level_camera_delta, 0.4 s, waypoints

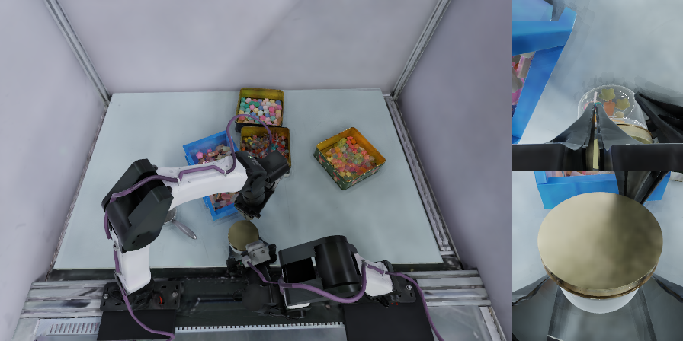R -26 834 271, -33 7 94, 94 0 33, 80. L -14 795 343, 8 99 14, 83 1 -56, 0. Camera 859, 0 85 53, 100 -1 0

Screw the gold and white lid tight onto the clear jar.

R502500502500502499460 L499507476489503501500
